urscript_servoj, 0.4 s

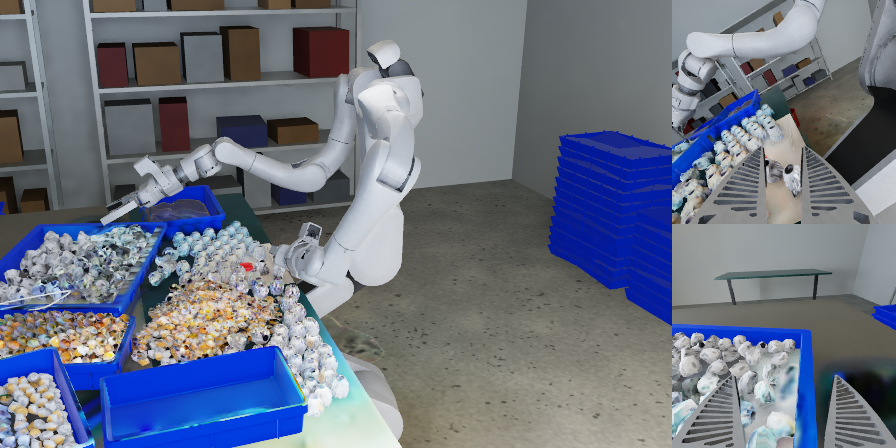R joints -68 1 0 -101 1 -54 0, 514 -217 118, 89 2 -46, 1 -100 -3, 119. L joints 13 87 133 -108 -2 -50 1, 20 75 75, 17 -94 -30, -88 -1 -47, 47. Base. Camera 166 1863 816, -15 -93 -34, -99 16 0
servoj([-1.1839, 0.0168, 0.0035, -1.7596, 0.0151, -0.9496, 0.0020]) # right
rq_move(2) # right
servoj([0.2321, 1.5261, 2.3127, -1.8841, -0.0292, -0.8750, 0.0117]) # left
rq_move(154) # left
set_base([0.000, 0.000, 0.0000])

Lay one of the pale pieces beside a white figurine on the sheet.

servoj([0.0339, 1.4595, 2.2291, -1.8639, -0.0489, -0.8829, -0.3909]) # left
rq_move(177) # left
set_base([0.000, 0.000, 0.0005])
